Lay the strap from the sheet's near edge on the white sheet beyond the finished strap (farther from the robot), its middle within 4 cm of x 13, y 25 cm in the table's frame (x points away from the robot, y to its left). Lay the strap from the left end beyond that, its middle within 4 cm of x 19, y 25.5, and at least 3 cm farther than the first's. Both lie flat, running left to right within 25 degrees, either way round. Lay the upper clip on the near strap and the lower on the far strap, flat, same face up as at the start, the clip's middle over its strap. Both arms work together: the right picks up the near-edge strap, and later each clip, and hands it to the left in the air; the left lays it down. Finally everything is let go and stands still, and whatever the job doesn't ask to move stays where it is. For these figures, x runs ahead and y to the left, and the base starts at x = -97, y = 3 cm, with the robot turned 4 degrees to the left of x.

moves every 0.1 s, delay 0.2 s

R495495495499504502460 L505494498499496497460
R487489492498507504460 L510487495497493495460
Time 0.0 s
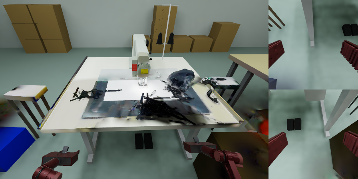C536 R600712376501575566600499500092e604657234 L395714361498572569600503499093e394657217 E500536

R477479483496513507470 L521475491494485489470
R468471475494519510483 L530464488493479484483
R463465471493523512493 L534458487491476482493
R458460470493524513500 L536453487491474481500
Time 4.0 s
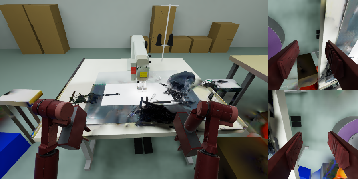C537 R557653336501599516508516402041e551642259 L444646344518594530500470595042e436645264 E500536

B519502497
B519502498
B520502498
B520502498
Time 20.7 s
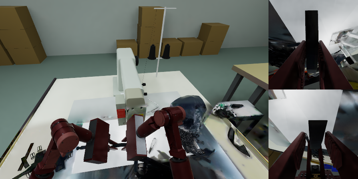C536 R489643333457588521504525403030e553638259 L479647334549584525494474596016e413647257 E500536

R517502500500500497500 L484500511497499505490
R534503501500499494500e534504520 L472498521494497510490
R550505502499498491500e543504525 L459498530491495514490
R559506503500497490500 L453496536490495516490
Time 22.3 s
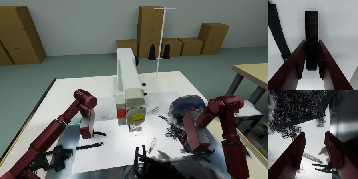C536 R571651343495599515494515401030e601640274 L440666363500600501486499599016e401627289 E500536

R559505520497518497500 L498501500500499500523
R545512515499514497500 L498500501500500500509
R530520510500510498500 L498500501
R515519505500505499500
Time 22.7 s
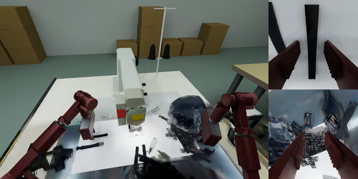C536 R595655351503599511469511406030e610638275 L440667363500600501486499599038e401627289 E500536

R505514502
R502509502
R501505502
R501501502
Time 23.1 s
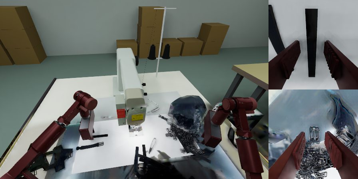C536 R600663352505599510464511407030e612639272 L440668363500600501487499599038e400627289 E500536

R501498502
R501497502
R502497502
R502497502
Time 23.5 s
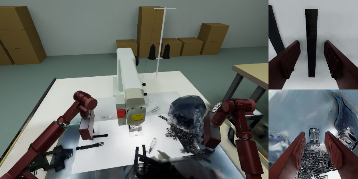C536 R601665352505599510464511407030e612640271 L439668363500600501487499599038e400627289 E500536

R501497502
R501498502
R501499501
hold
hold
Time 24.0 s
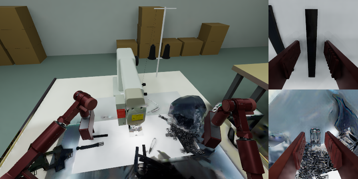C536 R601664353505599510463511408030e613639271 L439668363500600501487499599038e400627289 E500536

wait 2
R500504499500501500500 L500493500
R501509498500502500500 L500485500
R500510499 L495473499
R500508500 L491464498
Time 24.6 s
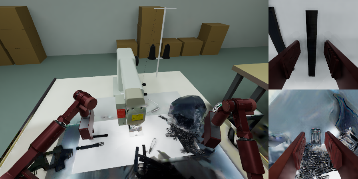C536 R601665353505599511462512408030e614639271 L439666363499600501486499599038e400626289 E500536

R500504500 L476473495500513500500
L460485491500525500500
L448494488500528500500
L443500486500529500500
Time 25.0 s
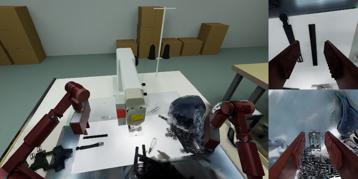C536 R601667353505599510462511408030e614640270 L432654361500600501501499600038e394624291 E500536

L440502485500528500500
L441502485500528500500
L441501485500529501500
L442501485500529501500
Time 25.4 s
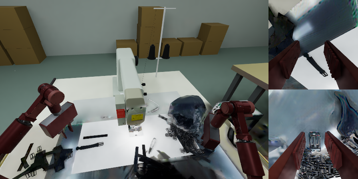C536 R601667353505599510462511408030e614640270 L408653355500600501545499589038e374623285 E500536

L442502485500528500500
L441502485500528500500
L441501485500529501500
L442501485500529501500
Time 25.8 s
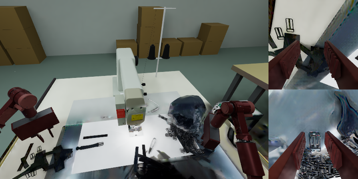C536 R601667353505599510462511408030e614640270 L383654349500600501580499560038e354620274 E500536

L453508488500522500500
L463515491499516500500
L480518495499509501500
L495518498
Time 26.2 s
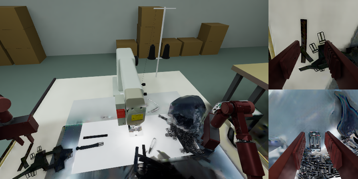C536 R601668353505599510462511408030e614640270 L361656344500600502597499525038e340615262 E500536

Re505498501 L500510499
Re505498501 L500503499
hold
hold
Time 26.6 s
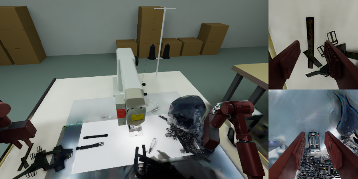C536 R601668352505599510461511408030e614640269 L358661343500600501598500521038e338615259 E500536

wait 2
L498505500
R500502500 L497510500
R500503500 L497517499
R500504500 L497521499
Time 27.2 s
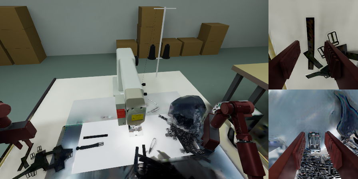C536 R601668353505599510462511408030e615640269 L358663343500600501598500520038e338615258 E500536

R500503500 L498517499
L500512499
L500508499
L500506500
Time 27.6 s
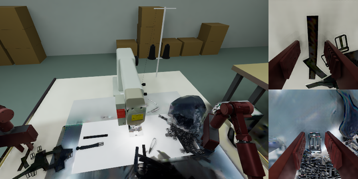C536 R601669353505599510462512408030e615640269 L356670343500600501598500521038e339617256 E500536

L500503500
hold
hold
hold
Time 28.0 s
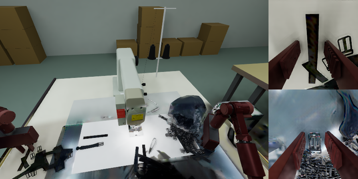C536 R601669353505599510462512408030e615640269 L356672343500600501598500521038e339617256 E500536

R500501500 L501501500500499499500
hold
R500501500 L500501500
R500502500 L500502500
R500502500 L501502500
R499502500 L501502500
R500501500500499500479 L500501500500500500472
R500501500500499500479 L500501500500500500472
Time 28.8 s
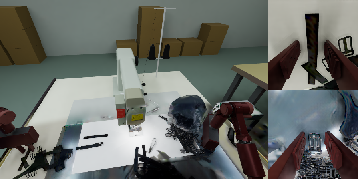C536 R602669353505599510462512408030e615640269 L357672343500600501598500521038e339618256 E500536

R500501500499500500493 L502501499500500499490
R500499499500500500493 L500499500500499500494
R500499500500500500493 L500500499500500500494
L500500499500500499494
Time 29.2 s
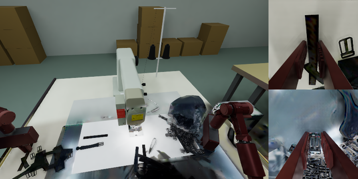C536 R601669353505599510462511408018e615640269 L356672343500600501598500521016e339618256 E500536

R500495500 L500499501
R500491500 L499499501
R500487501 L498497502
R500486500 L497495504
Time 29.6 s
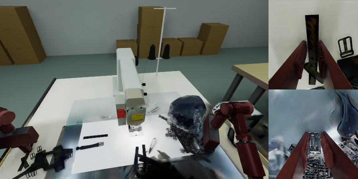C536 R601668352505599510462511408018e615640269 L356672343500600501598499521016e339618256 E500536

R500492500 L497494505
L497494505
L498495503
L499497502
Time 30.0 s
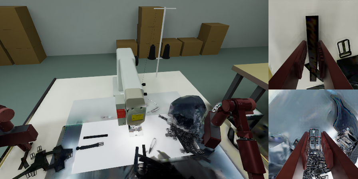C536 R601664352505599510462511408018e615639272 L355670344500600501598499521016e339617257 E500536

hold
Re505499500
Re505499500
hold
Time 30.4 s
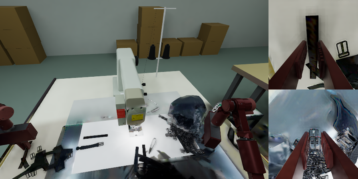C536 R601664352505599510462511408018e615639272 L355669345500600501598499521016e339616258 E500536

hold
hold
R499492500 L498498508
R499484500 L497495515
R489478498501497501490 L498487528
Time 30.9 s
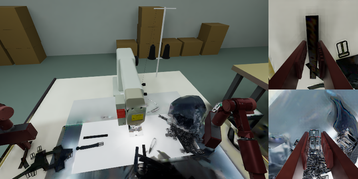C536 R601663352505599510462511408018e616638272 L354669346501600501598499521016e340616259 E500536

R478475494502494502490 L499482539
R461483489503489503490 L513473537501489500490
R447491485504485503490 L528466532501478500490
R442494482504484504490 L539466526500475500504
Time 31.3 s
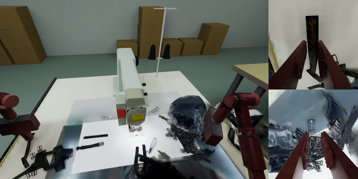C536 R595657351502599512469512406018e615639276 L354666355500600501596499527016e345615268 E500536

R444494482504485504490 L544468521500474500500
R444495483504485504490 L551478517500475500490
R443495483504485504490 L555488513500475500490
R443495485504485504490 L558495511500474500504
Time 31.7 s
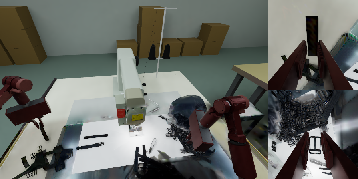C536 R571651344493598518489517402018e605640273 L371650368500600501580499560016e356610285 E500536

R443496486504484504490 L560499509500475500500e545510518
R442498488504490503490 L561500508500475500490e547510516
R442499490504497503490 L562501508500474499490
R440500493503500503490 L561500509500475499504
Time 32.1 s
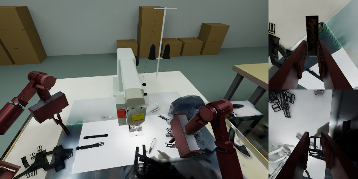C536 R546649338483596521509523403018e594642271 L396648372499600500550500587016e373612294 E500536

R441502495503501503490 L563500508500475500500
R440502496503501503490 L559501508500475500490
R440503497503502503490 L559502508500475500490
R439502496503502503490 L540516505500482500504
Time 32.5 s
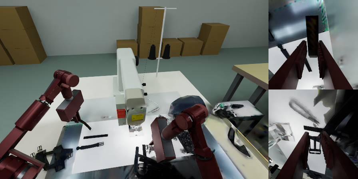C536 R521650335479594526508529405018e580643269 L422648376500600500510500599016e392613300 E500536

R441503496503502503490 L523530503500490500500
R445503497503502503490 L506537500500495500490
R449503497503501502490 L494536498
R463501497 L494527498
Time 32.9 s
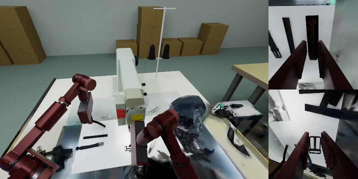C536 R495651334476592531503533406018e567641266 L436656378500600501486499599016e403614300 E500536

R477501498501500501490 L495518499
R489501499e505496512 L497512499
R497500499e511497515 L498508499
L499504500500500500525
